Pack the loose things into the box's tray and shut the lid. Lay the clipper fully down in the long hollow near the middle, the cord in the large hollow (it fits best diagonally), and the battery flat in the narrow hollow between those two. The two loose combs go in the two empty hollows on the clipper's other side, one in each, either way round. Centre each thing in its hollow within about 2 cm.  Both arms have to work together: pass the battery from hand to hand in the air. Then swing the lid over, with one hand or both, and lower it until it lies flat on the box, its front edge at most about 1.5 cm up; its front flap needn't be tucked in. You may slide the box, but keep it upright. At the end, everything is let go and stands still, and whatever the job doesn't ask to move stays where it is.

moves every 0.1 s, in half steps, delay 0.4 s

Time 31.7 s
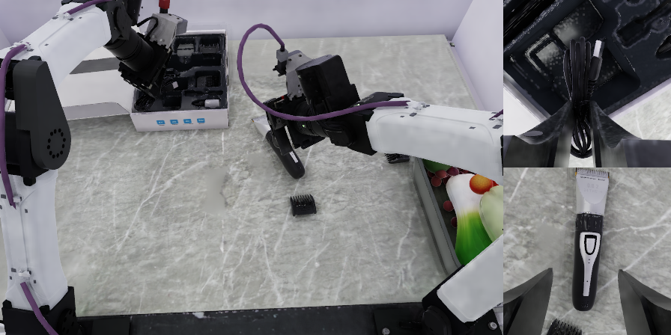C557 R518651372463570562587502549061 L448654406526589538583499444015

L529452514512512487490
L529450518514512488490
L529452518514512488490
L528452520514510488490
L526456519513508489490
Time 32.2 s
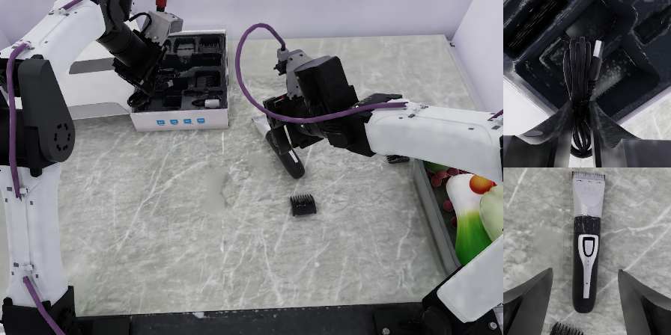C557 R518650373465569564589502546061 L445655408529590534579498439015

L521468512510506493490
L515484503505504496490
L507492500
L503492500
L499494502
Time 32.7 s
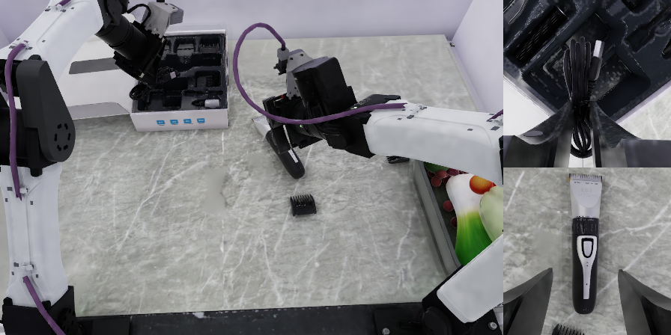C557 R518650373467568565590501544061 L448651410533587537577498436015

L499494502
L499494502
L499494502
L499494502
L499494502
L500496500
L500496500
L498496499
L500496497
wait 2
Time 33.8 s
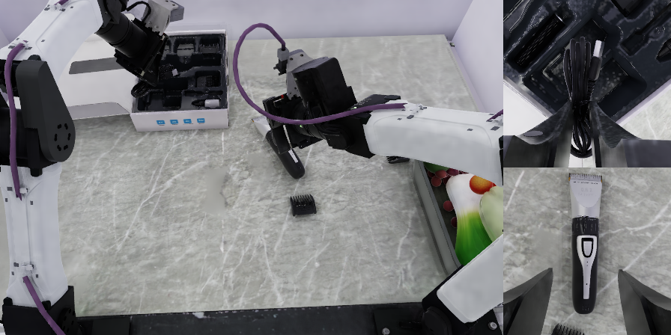C557 R518650373467568565590501544061 L448650410535586537576497435015

L498506496
L500508497
L498506499
hold
hold
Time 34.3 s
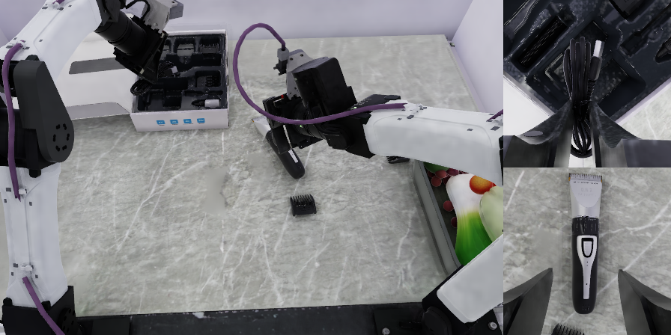C557 R518650373467568565590501544061 L448648410535585538576498435015

R495534511 L503530502
R489568522498498499500 L505558506
R486590527 L505580506
R486594529 L509584509500500497490
R486566527 L507570515
R485538531508498506500 L505562516
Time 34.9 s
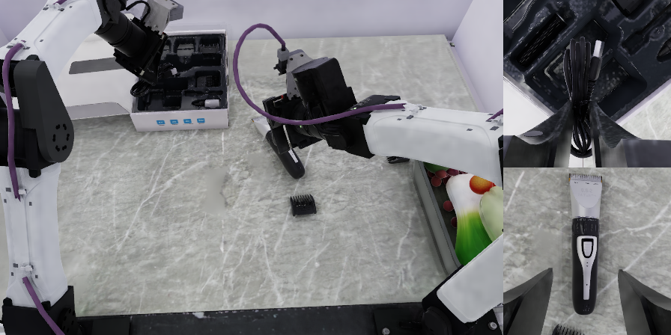C557 R518652373467568565590501544061 L448650410535586538576498435015

R490514525511500505500 L505552511
R495504521509500504500 L503548507
R499498514506500502500 L504538505
R501498513 L504532505
R503502510 L503532500496498499517
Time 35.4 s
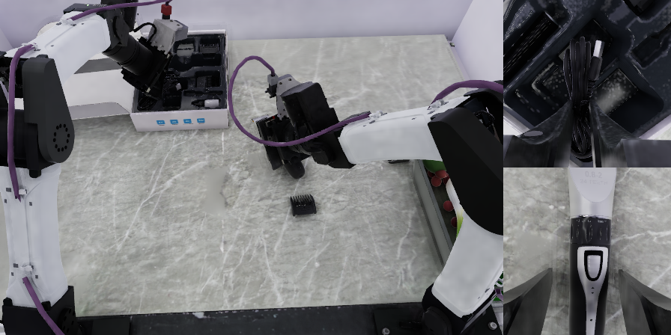C557 R515668375467571562589501546061 L449661410535586538576498435015

R504502508 L504532498494498498516
R504502508 L502532497494498498515
R504502505 L504532495493500500500
R502500504 L502532494493500500500
L502530494493500500500
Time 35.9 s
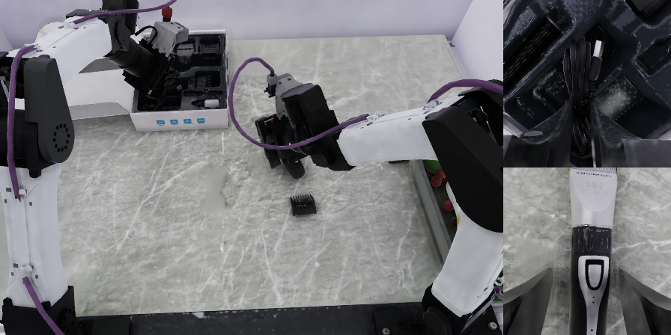C557 R515668377466569564589501546061 L449663411535585540576499435022

L501522496
L502476497
L501430498
R499498502500500500460 L505380486497522508500
R499498502500500500460 L509340477497546515500
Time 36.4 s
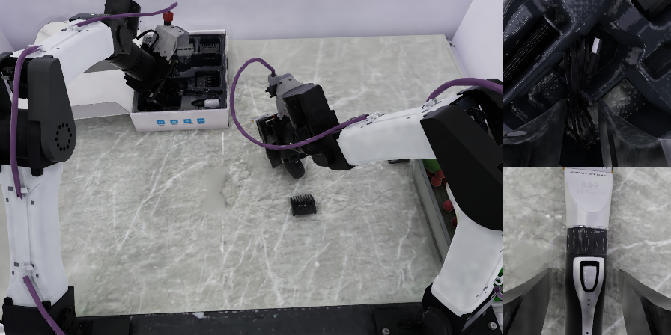C557 R515668377466569564589501546061 L449666411535585539576498436030

R499498502500500500460 L518362434488580526508
R499498502499500502466 L526414378476604537508
R499498502499500502466 L522496346463616545523
R499498502500500500466 L514542350458620548518
L498572400470588535513
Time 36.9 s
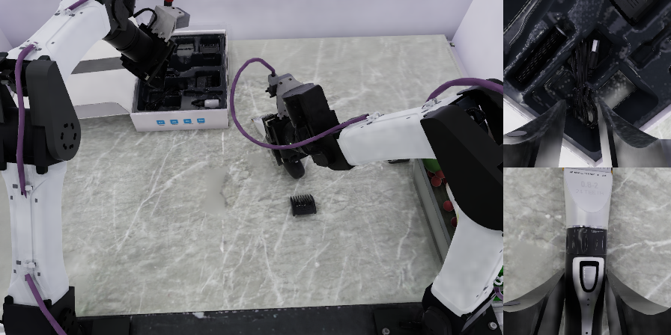C557 R515668377466569564589501546035 L450650414535586538571502429030

L482590443481556523500
L475594477491528513500
L476568510504516505500
R497486500 L483516530517510500500
R497474500 L486490529516506499500
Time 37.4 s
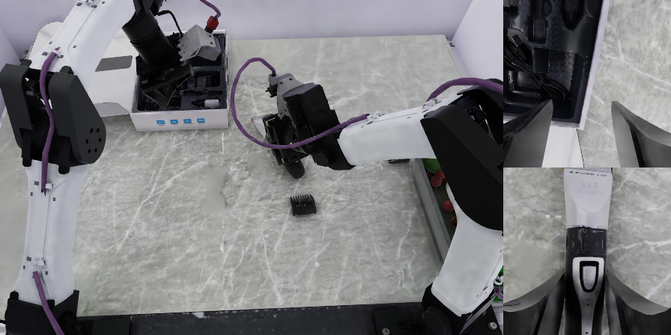C557 R515668377466569564589501546035 L459651395529596503518497402054

R498444499 L484482515510504500500
R497416500 L484476508507502500500
R505376504505484504490 L482476504
R510340510507468507490 L482476502
R535346523507442507490 L484476498502502501460
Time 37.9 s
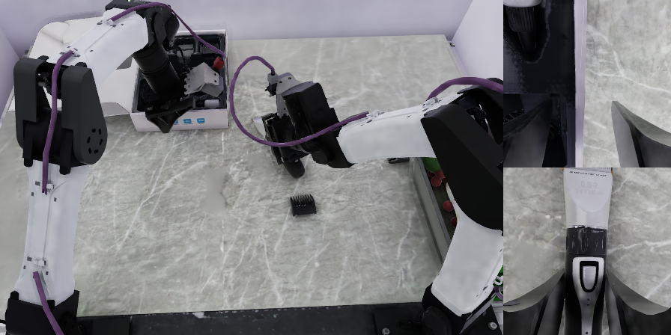C557 R515668377466570563589501546035 L458666393526596497509495401054

R558368529505424504490 L490476497502502501460
R563418518502420501490 L496476495502502501460
R552456500497420498490 L500478497502502501483
R520486482496432499490 L503482500503500500489
R502502474493444500490 L502488497500498500489
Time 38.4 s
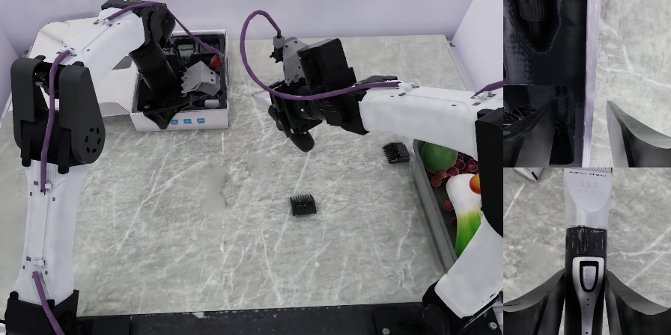C557 R519648382458568559582502557035 L456666395526597499509496400031

R488504469495460504490 L503490500500498500490
R484494474496474505490 L503490500
R489488485501484506490 L503492500
R490486490501490506490 L503494502
R490486493501492506490 L502496504
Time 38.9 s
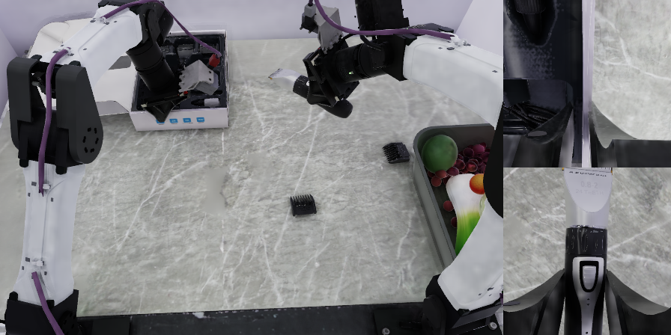C557 R530640388442570542560501580035 L455664394526597499507497400011

R492486494501494506490 L501496506
R494486495501494506490 L501498506
R495490496 L501498506
R497492498 L503500507
R498494499 L501500506
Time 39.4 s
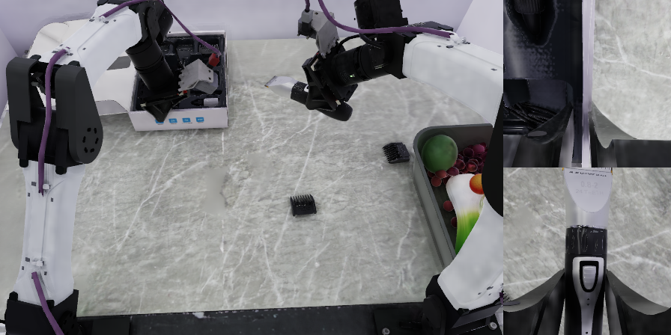C557 R529640386439570537554502584035 L455663394526597498508496400011

R500496500 L501500506
R500496500 L501500506
R500496500 L501500506
R502496501 L501500506
R502496501
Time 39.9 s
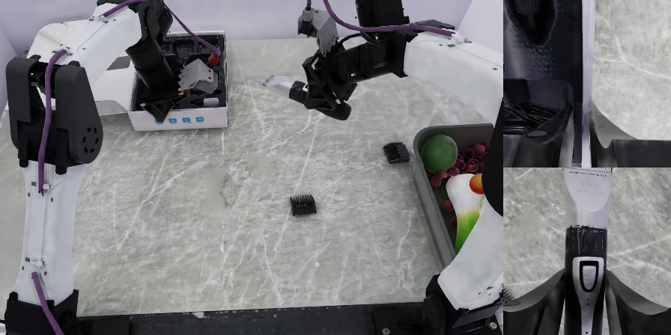C557 R529639385436569535552504586035 L455663393525597498508495400011

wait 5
L504500491
L507500480
L511500454
L516500433
L526500413
L533502406
L536506405
L534510409506502499490
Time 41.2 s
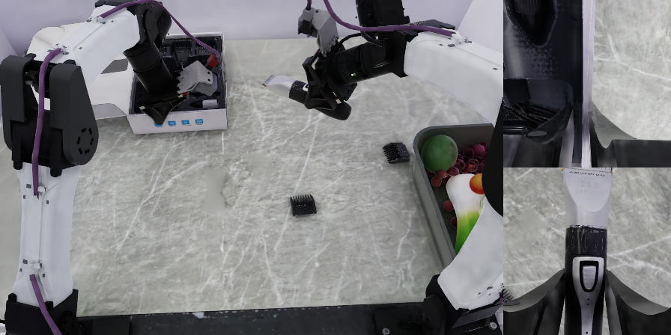C557 R529639385436569535552504586035 L455663390525597498510495401011

L531512409
L531514409
L530514408
L529516405
L527516404
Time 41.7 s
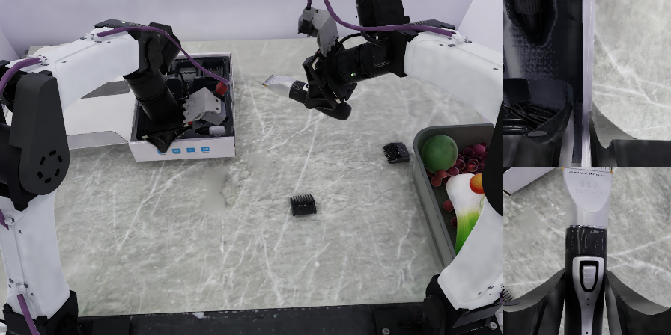C557 R529639385436569535552504586035 L460661370525597497509494401011

L527518401
L525520400
L525522400
L520522411
L516524423
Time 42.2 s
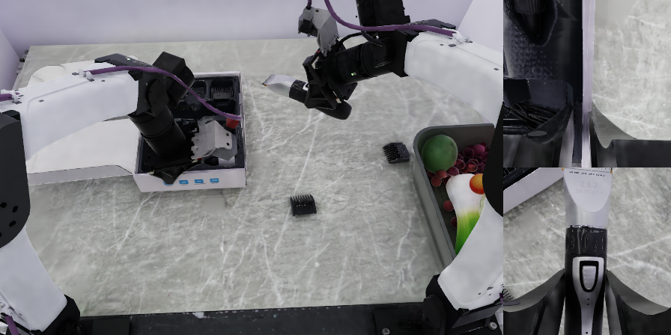C557 R529639385436568536552503586035 L466659350526597499508496400011

L510524445
L504526461499496504490
L499526477498496506490
L494526488500498507490
L492526494500500507532
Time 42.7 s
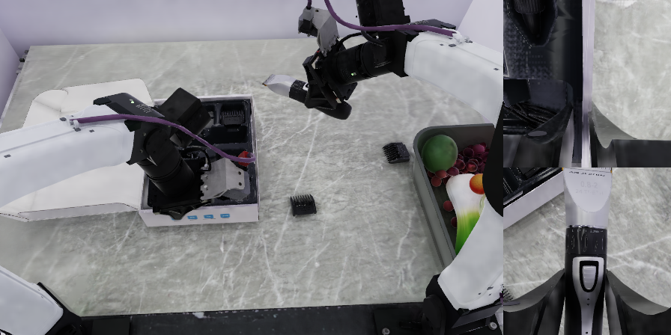C557 R529639385436568536552503586035 L472658332528596499507497400011

L490526497500502507532
L491528496498502506529
L488532486491504509500
L487536481490502510500
L487532481489502509500
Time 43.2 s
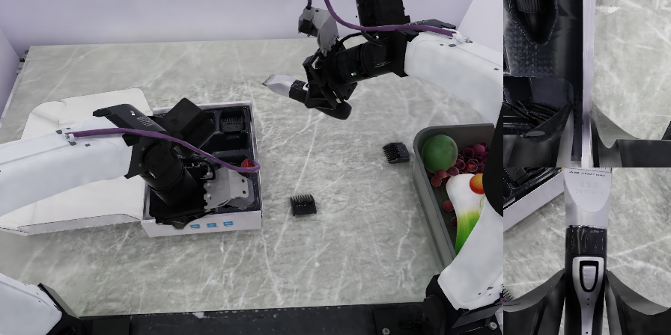C557 R529639385436568536552503586035 L473658329528596502510499401026

L491522486493502507500
R482502494500496500490 L496470495
R465504490500490500490 L500420497
R434508482500480500490 L486376512501490496500
R406510477500470500490 L476344527504478491500
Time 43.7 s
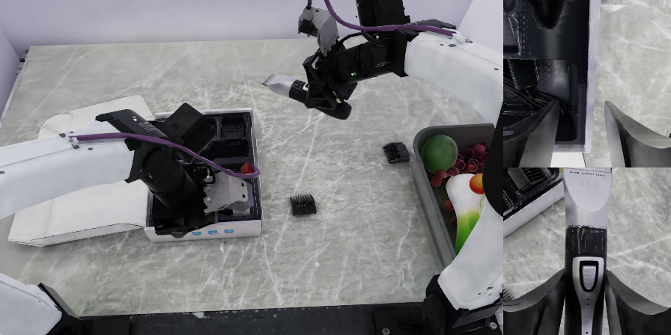C557 R529639385436568536552503586035 L472661328526597501510499400042

R388518471498464499490 L426372555507446480506
R385534469494462498490 L381412577504418474506
R390546465491464499490 L347460579502400467513
R392548462488464499490 L345482578503396462509
R390542460490462500490 L349496559506398457515
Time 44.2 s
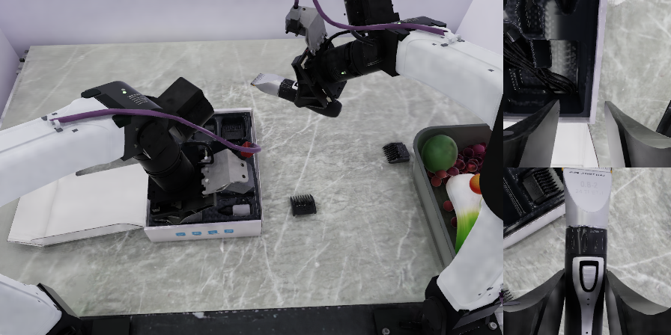C557 R521636384433567533545500589035 L471647332527596504514500401042

R388536461490460500490 L348498546513398455510
R387536458490460500490 L345498536518398454516
R388540454490460500490 L343494532522398456510
R398542453488462499490 L359490534524408460513
R410544454488466499490 L373490536523418465507
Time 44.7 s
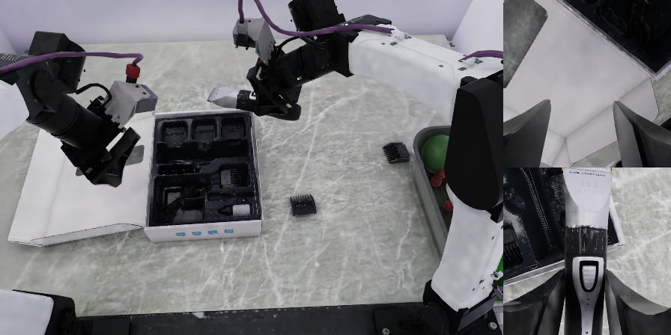C557 R501639380429568519525499597035 L437642347531591527572496431061

R428542460487470498490 L404492534521436468508
R444540465487476498490 L423496531515448472500
R459536468487480498490 L451492526514464478500
R471536469488484496490 L466488523513474482500
R479536470487488498490 L483484520513484489500
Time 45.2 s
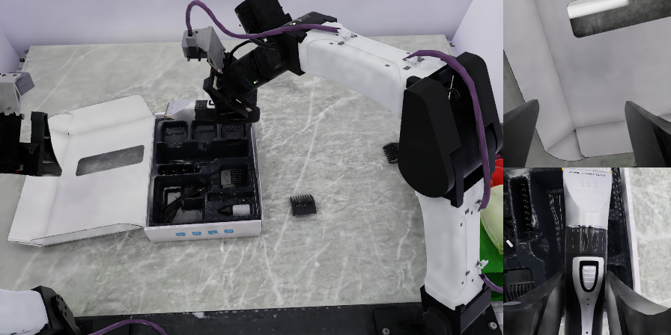C557 R482640376426567505505498600035 L403644349521583552598483488080

R484536474488490499490 L493482517511492491500
R486536475488492499490 L498482516512496494500
R488536476488492499490 L501484513509498494500
R488536476488492499490 L499484512509498494500
R488536476488492499490 L500486510509498494500
